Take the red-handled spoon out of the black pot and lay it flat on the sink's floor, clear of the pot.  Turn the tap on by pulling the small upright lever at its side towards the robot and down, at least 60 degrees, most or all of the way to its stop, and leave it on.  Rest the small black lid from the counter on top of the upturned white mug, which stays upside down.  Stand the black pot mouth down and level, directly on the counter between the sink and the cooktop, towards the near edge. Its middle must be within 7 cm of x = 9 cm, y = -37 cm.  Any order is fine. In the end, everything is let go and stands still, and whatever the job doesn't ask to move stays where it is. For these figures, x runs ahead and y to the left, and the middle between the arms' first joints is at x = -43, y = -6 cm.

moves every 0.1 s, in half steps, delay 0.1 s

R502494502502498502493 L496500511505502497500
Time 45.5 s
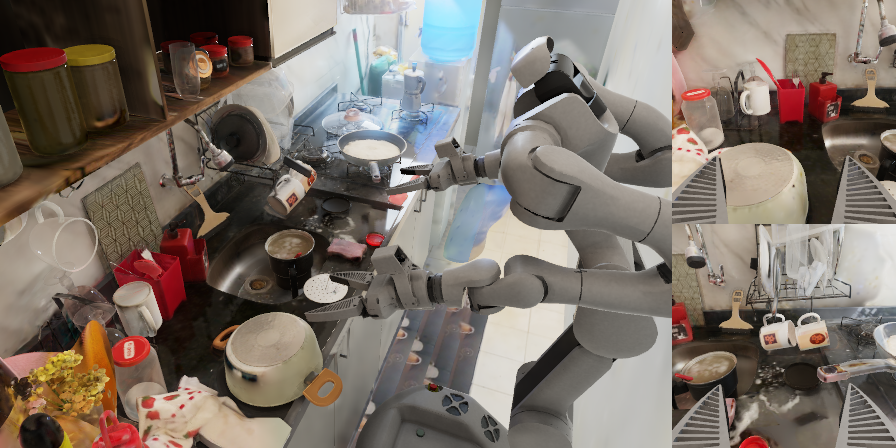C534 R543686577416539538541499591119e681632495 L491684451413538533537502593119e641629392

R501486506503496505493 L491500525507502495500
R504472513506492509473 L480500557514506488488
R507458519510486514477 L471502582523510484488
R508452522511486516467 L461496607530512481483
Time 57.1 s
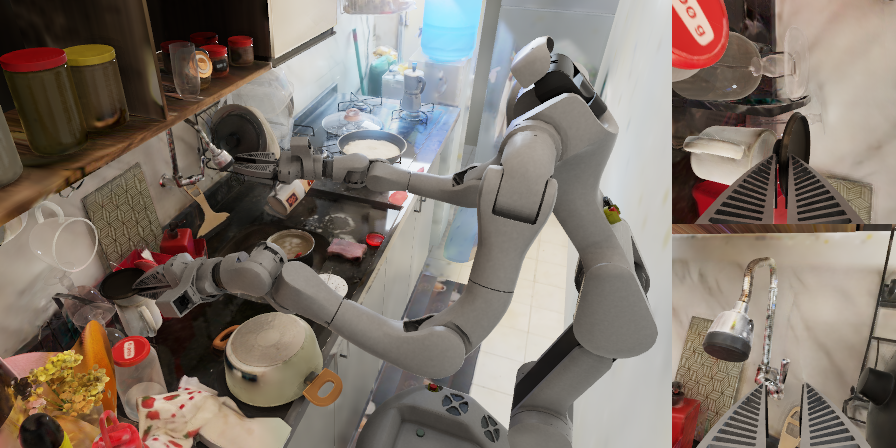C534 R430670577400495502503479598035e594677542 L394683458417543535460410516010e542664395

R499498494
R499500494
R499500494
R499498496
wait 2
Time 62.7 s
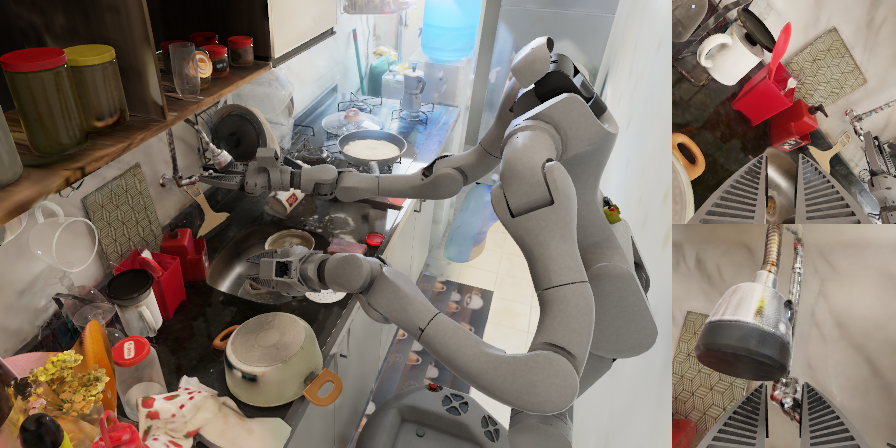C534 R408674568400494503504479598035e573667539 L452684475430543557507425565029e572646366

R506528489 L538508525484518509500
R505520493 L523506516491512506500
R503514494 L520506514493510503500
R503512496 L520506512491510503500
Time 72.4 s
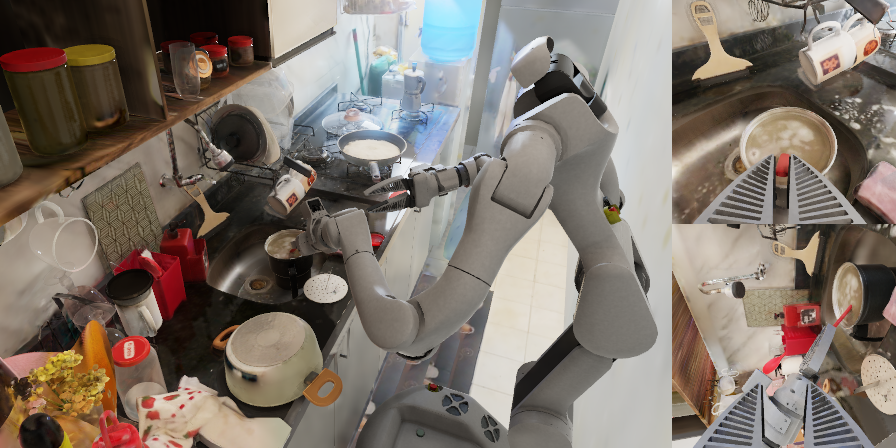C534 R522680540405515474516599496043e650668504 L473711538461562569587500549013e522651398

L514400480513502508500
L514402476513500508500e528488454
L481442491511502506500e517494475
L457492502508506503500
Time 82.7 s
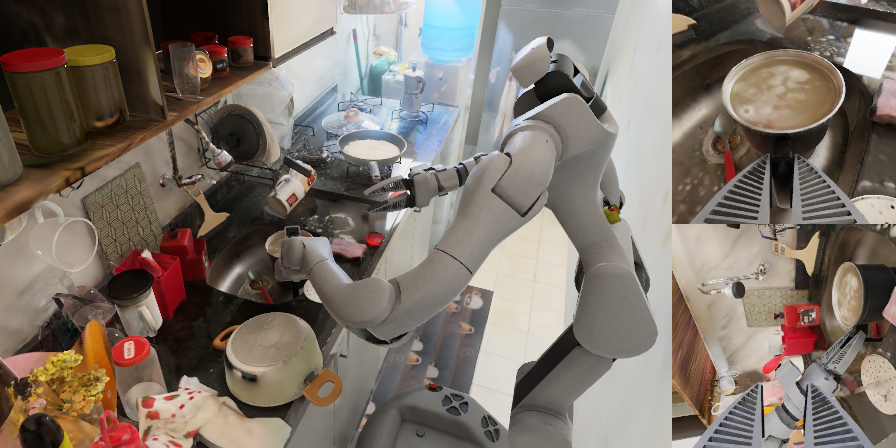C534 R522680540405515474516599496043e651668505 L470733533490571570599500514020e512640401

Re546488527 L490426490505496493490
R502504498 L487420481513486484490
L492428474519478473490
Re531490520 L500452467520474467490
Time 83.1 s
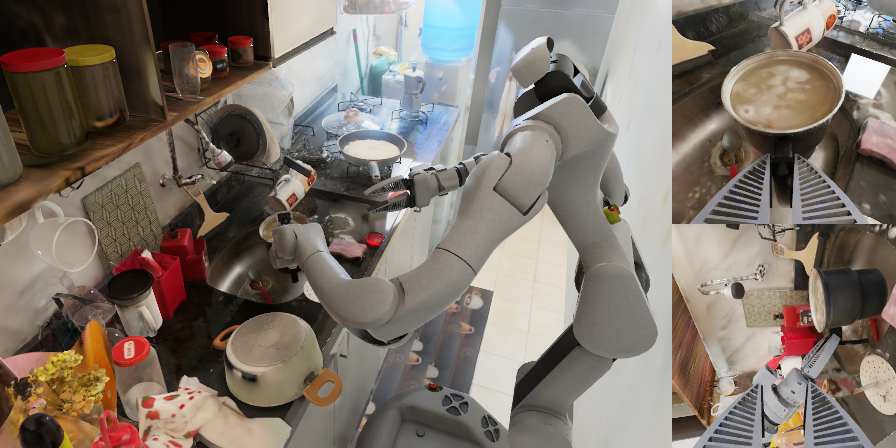C534 R522680541405515474517599496043e655666507 L468718531492565575597489520020e513636396

Re535490522 L508468469522472465490
L509476473524472466490e548522460
L512482478524474466490e549526464
L522492482523474463490
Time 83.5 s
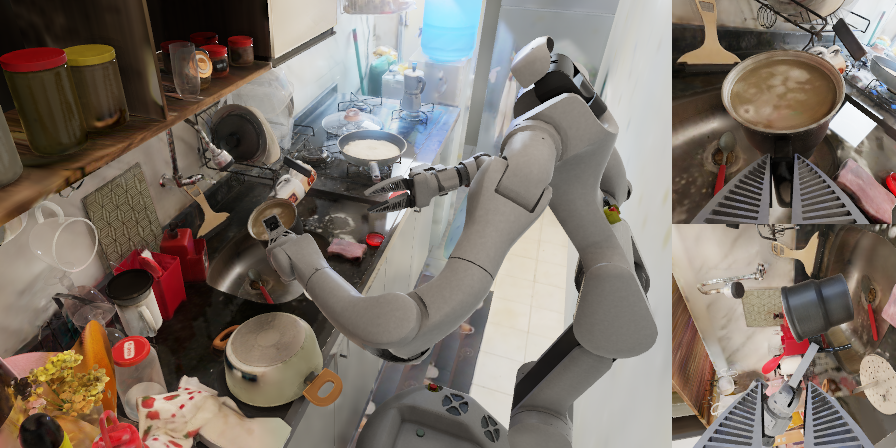C534 R522680540405515474517599496043e658666509 L469707526491551585584458535020e522637386

L518490481523472463490
L513488482524472466490
Re513496508 L515490482525472464490
R492502497e506498509 L517490485525472464490
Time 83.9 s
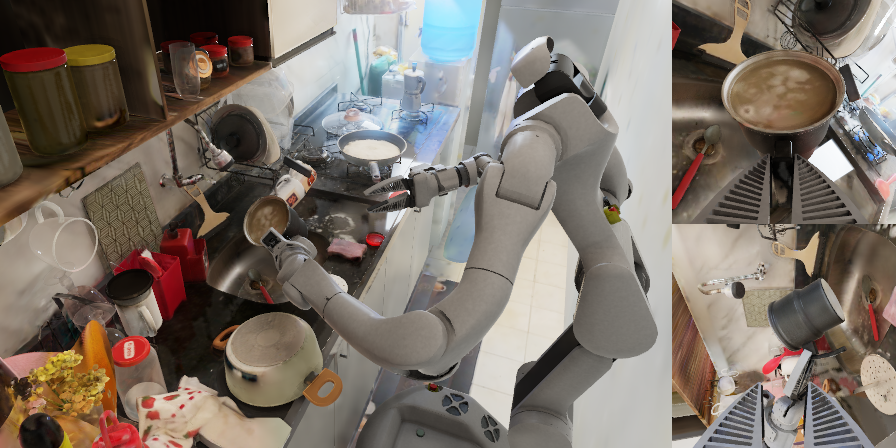C534 R522680540405515474516599496043e659665510 L471703523485538591562432539020e531641381

R485506495 L517488487525472464490
R463508491 L516486489527472464490
R445514490 L514486488527472464490e566536485
R439514491 L516486489525472464490e569540488
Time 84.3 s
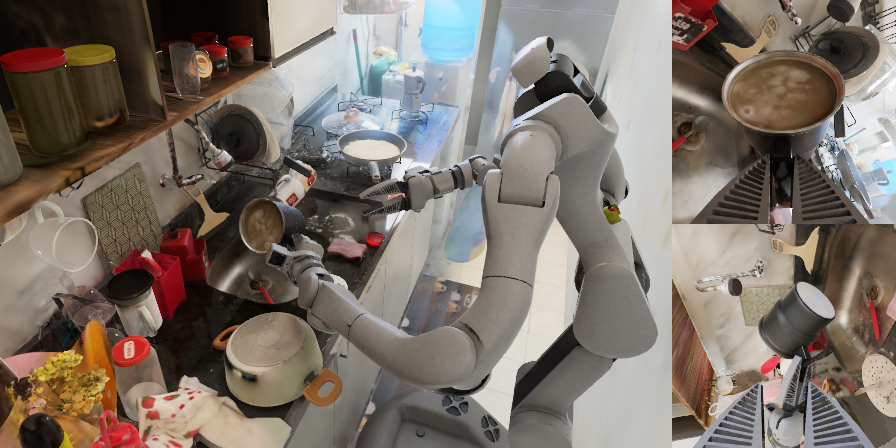C534 R517682538405515473517599496043e657667510 L472698521476527593538415535020e540645377

R436512493 L518486493525472462490
R436512493 L518484493527472462490
R437512491 L514482492527472464490
R437512491498500500500e461520513 L512482492527472464490
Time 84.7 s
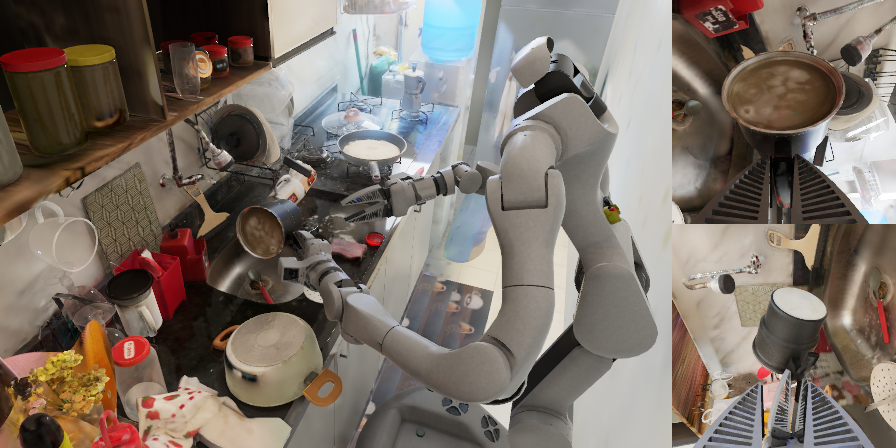C534 R504686535405515473517599497043e647671510 L475694519462517591505402520020e555653376

R437510491e463518516 L509480494527472464490
R454510496 L507486495519478473490
R470506499 L505490497513486484490
R486504501 L501494496505494493490
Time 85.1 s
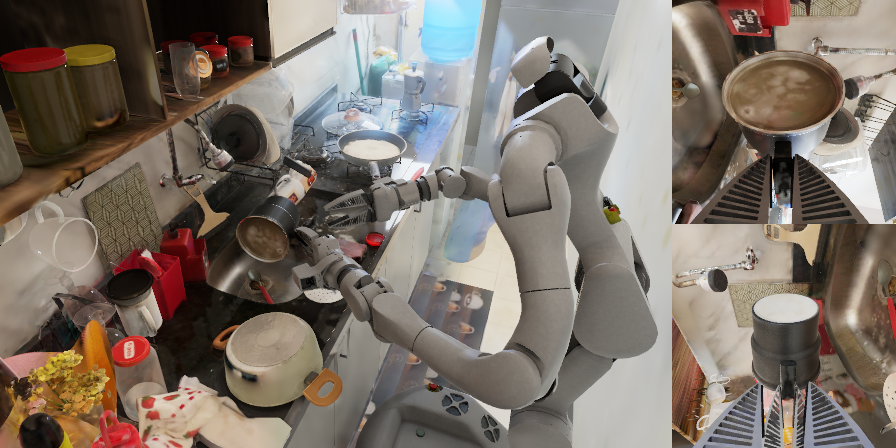C534 R494687533405515473517598496043e642674511 L477691519451513586484401506020e565658376

R493500503
hold
hold
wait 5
R480502496
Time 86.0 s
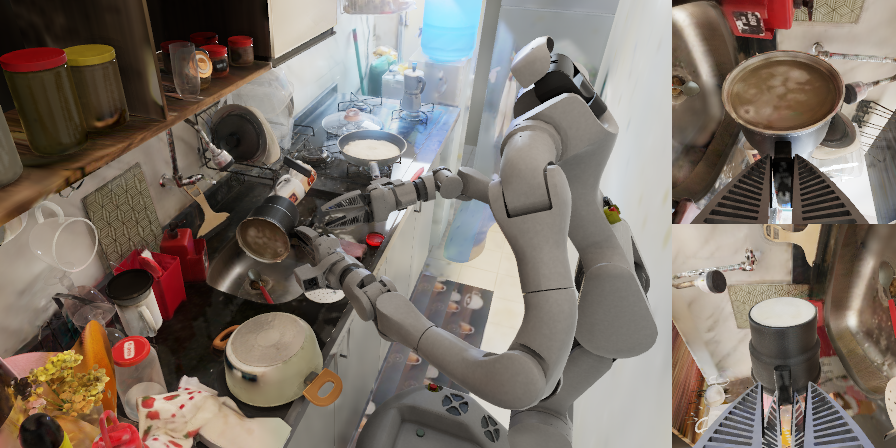C534 R494688533405515473517598496043e640674512 L477690518451513586483402505020e567658377

R465504494
R470502497
R476500498
R476502498
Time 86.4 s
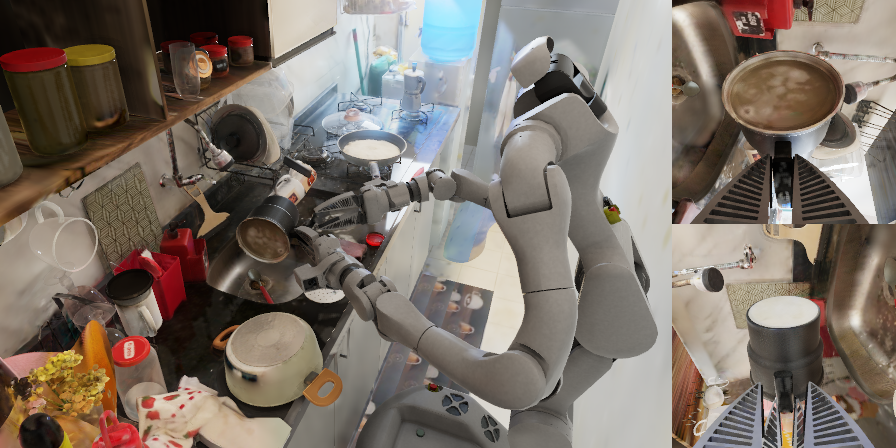C534 R488688532405515473517598496043e637675512 L477690518451513586483402505020e567658377

R478502498
R486502500e500504510
R488502498e504502511
R490502498
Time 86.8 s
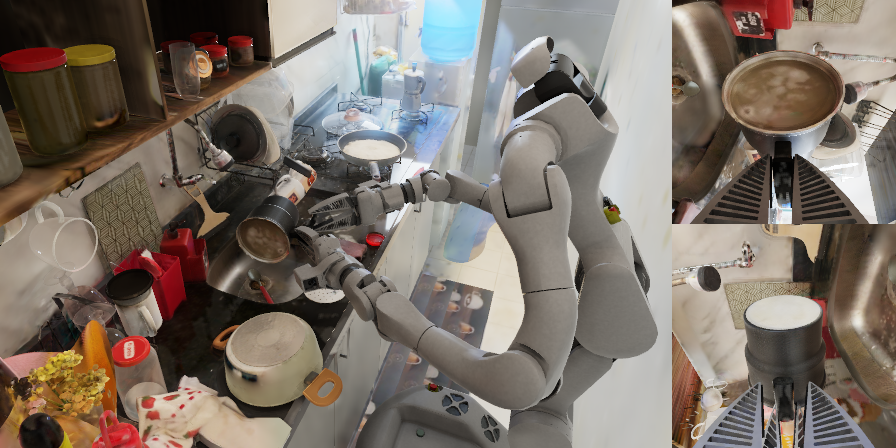C534 R485689531405516473517598496043e634676513 L477690518451513586483402505020e567658377

R488500498
R488500498
R488500498
R488500498
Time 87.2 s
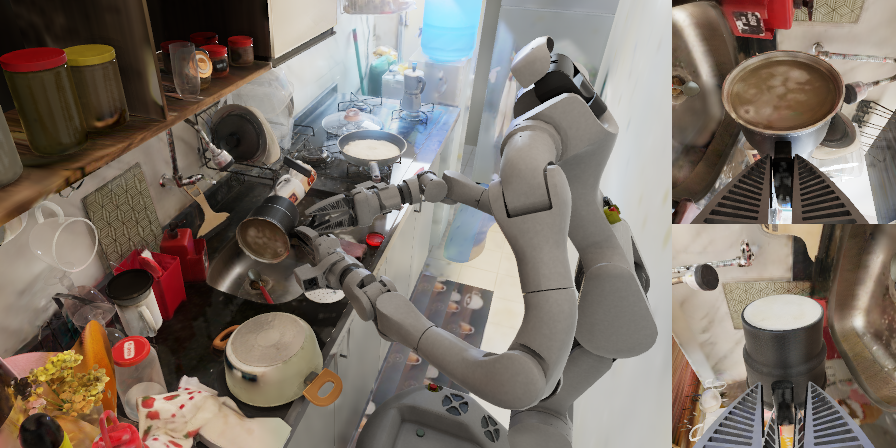C534 R483689531405515473517598496043e634676514 L477690518451513586483402505020e567658377

R494498501
R498498502
hold
R500500502500502500460
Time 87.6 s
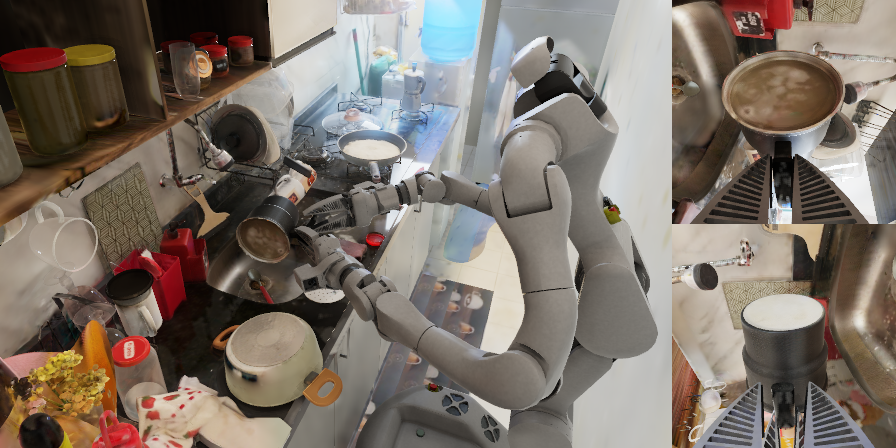C534 R482689530405515473517598496043e633676514 L477690518451513586483402505020e567658377

R500500502500502500460
R500498500500500500476
R500500500500500500478
R500500500500500500478
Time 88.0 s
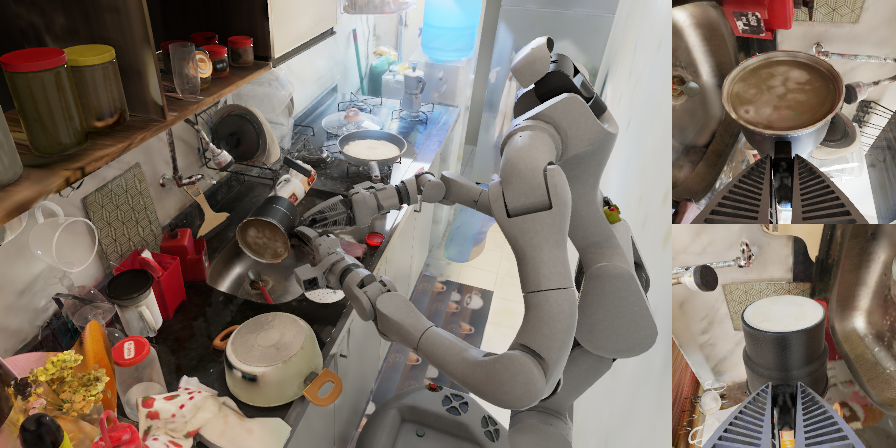C534 R481689531405515474517598495022e633676513 L477690518451513586483402505020e567658376

R500500500500500500478
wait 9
L502500498500500500518
L503498496500500500518
L514496478500500500521
L523500461500500500508
L545504439
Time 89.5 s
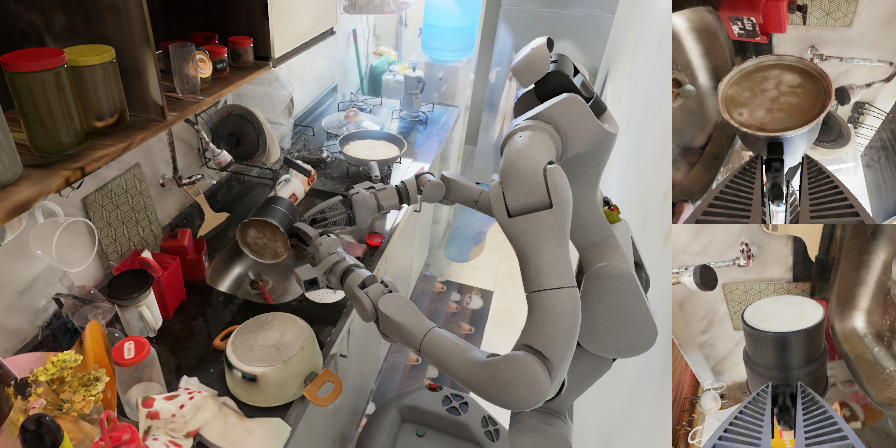C534 R481689531405515473517598495022e633676513 L477688515450511586484401504040e569656374

L561502421
R505498505507500497490 L566506416492500499500
R508498510513502494490 L563510418487500502500
R520494522528506489490 L555508422482496511500
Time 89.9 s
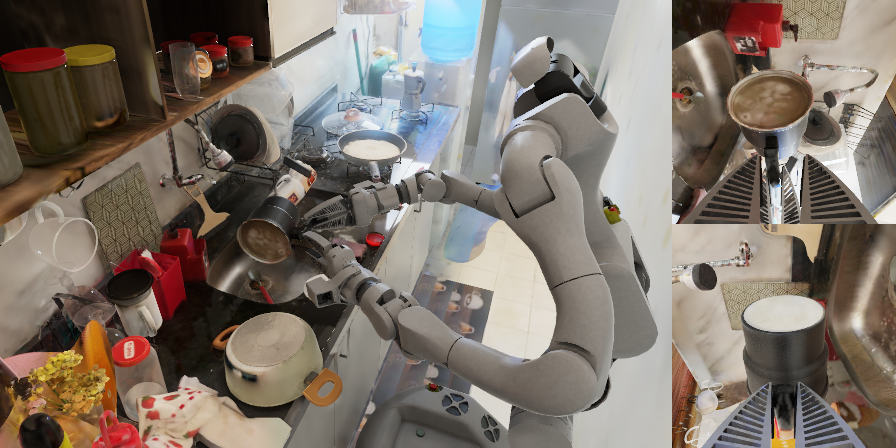C534 R482689532405519475519598500022e634676513 L485684497448512584488401506041e581642364

R529492532542508483490e530494503 L548508427477494516500e582440476
R533484532546508482490e529496507 L536502425474490518500
R532486534546506480490 L528500424474488520500
R533488532546506480490 L526498423474488520500
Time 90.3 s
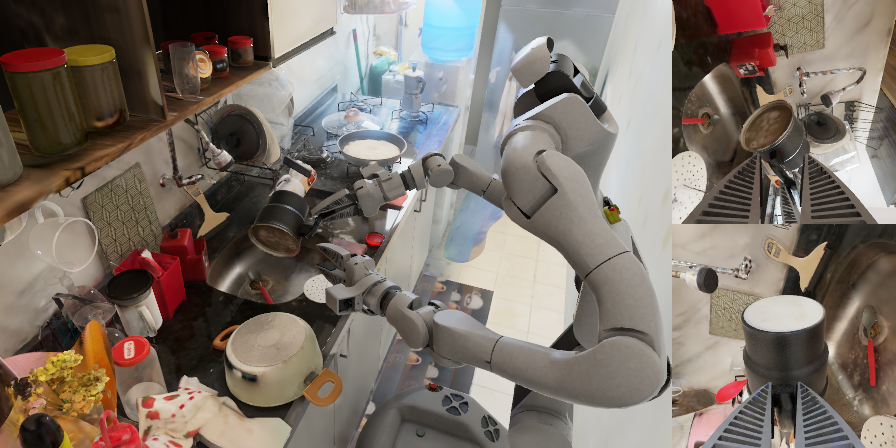C534 R489689538408538489534590529022e638675513 L492682482441517579503403523041e595630360

R531488532548508482490 L524498423474488520500
R533490530548508482490 L520502443481490515500
R537496533546508482490 L513504462488494508500
R537502531546506480490 L506506479493496503500
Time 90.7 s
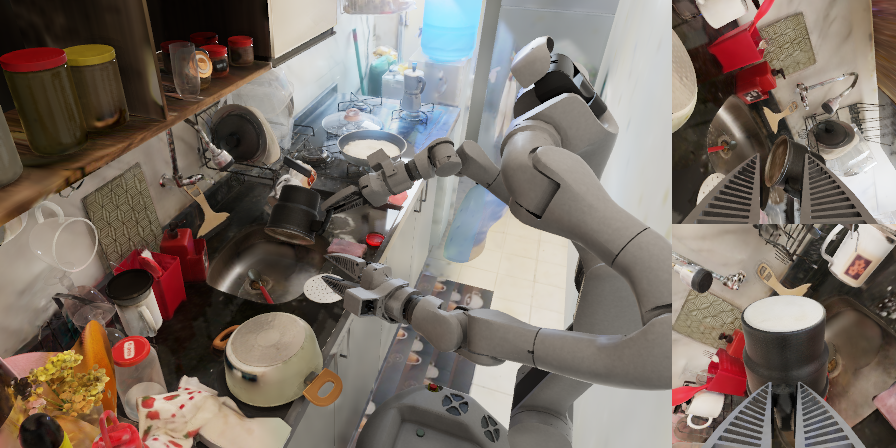C534 R495689545414550508547572551022e640675513 L495680472435519573512407535041e606621359

R538506527546504480490e503492474 L502506490
R535506529548506482490e506488467 L501506496
R540512524544506481490 L501508496
R541518530540506481490 L501508496
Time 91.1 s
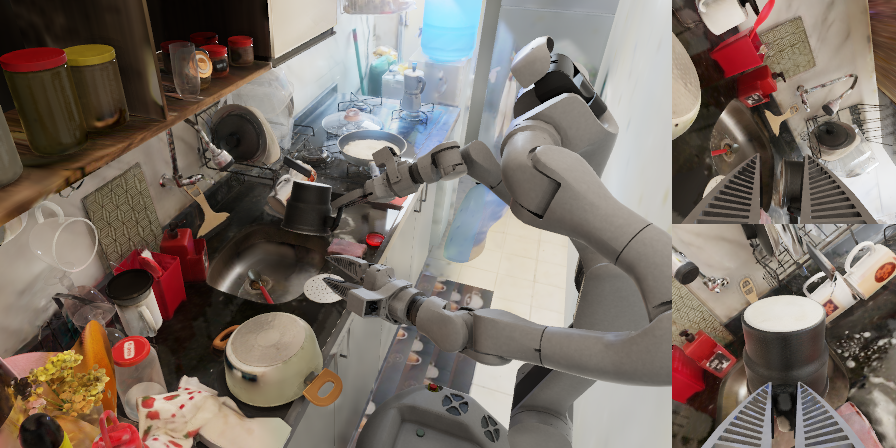C534 R502690551423556530558544569022e643673511 L496680471434519572513408536041e607620359

R542520540540506481490e523492498 L501508496
R541522546535504484490e528488493 L500506498
R543530546529502487490 L500504498
R543534556523502488490
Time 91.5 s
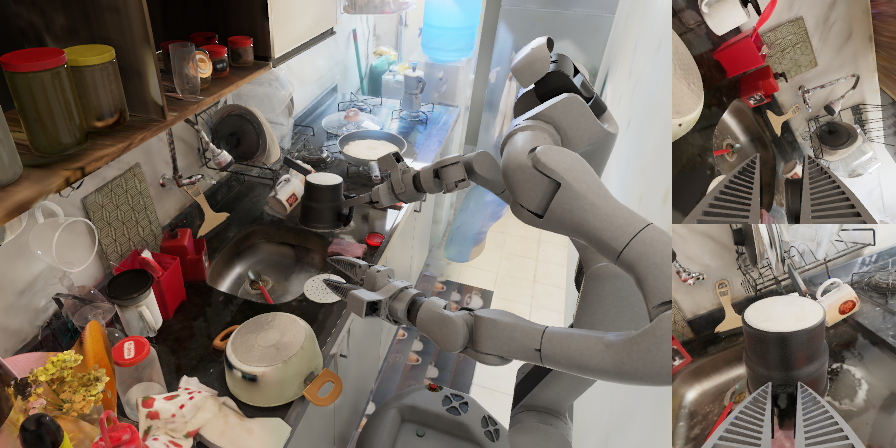C534 R510694560431554548565517574022e648672511 L496681470434520572513408537041e608620360

R541532564518502491490e535484500
R543530575516504493490e535478486
R545540569512504492490
R535542557509502496490
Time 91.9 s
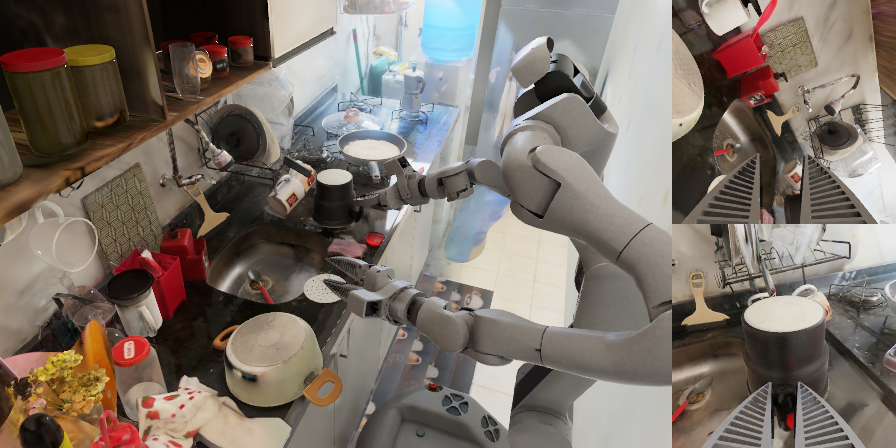C534 R518700573435551556567504574022e655669513 L496681470434520572513408537041e608620360

R523544541507500497490e522484492
R514540523e510488477
R510538510
R505522507
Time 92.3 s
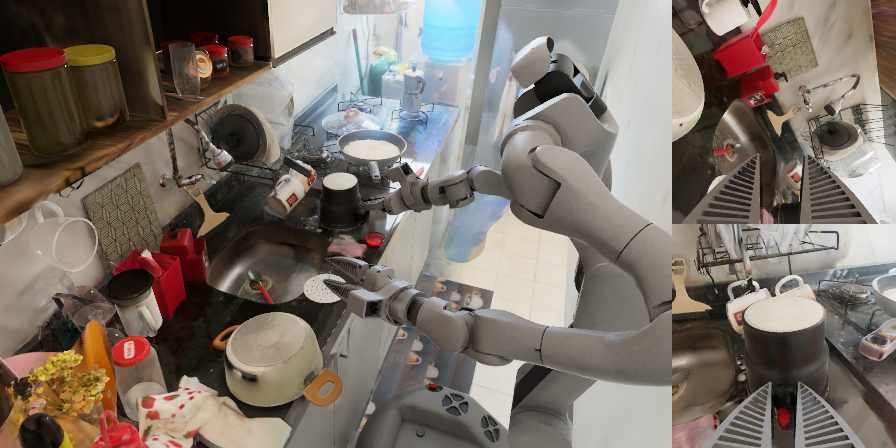C534 R522709580436550558567500575022e659667512 L496681470434520572513408537041e608620360

R503510507
R503504507
R503504505
R503504505
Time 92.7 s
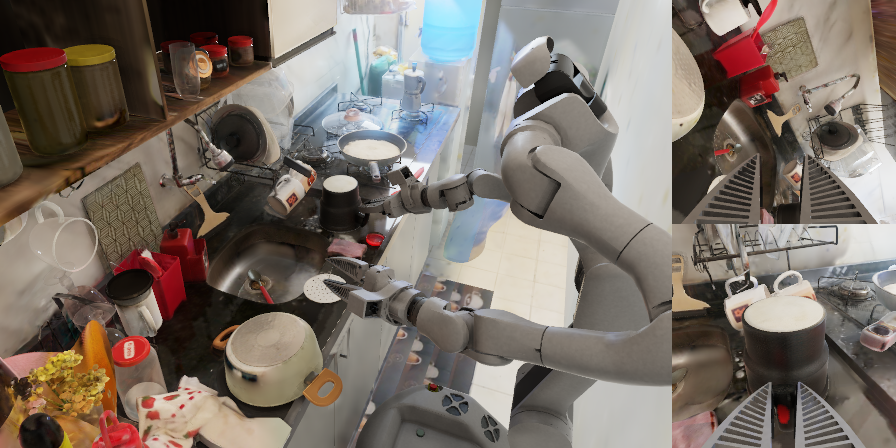C534 R522710580436550558567500574022e659666512 L496681470434520572513408537041e608620360

R503502505
R503502505
R503502505
R504502503
R504502503
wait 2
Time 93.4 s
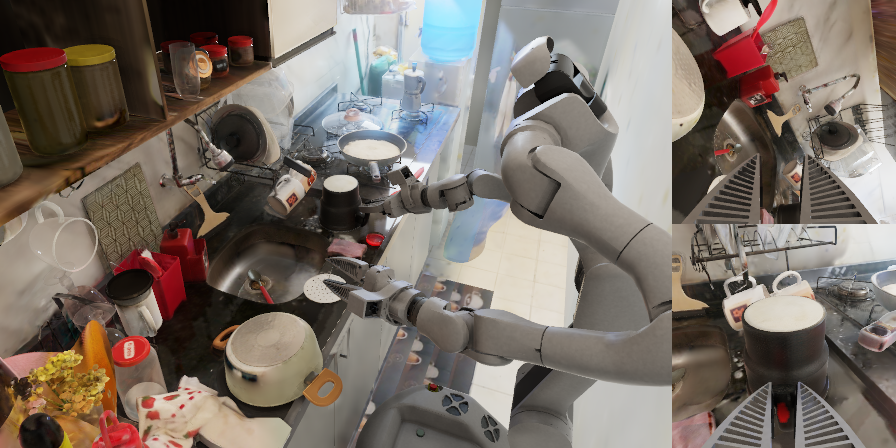C534 R522710581436550558567500574022e659666512 L496681470434520572513408537041e608620360

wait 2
R500502500498500500522
R500502500498500500522
R499500496498500500519
R497498495
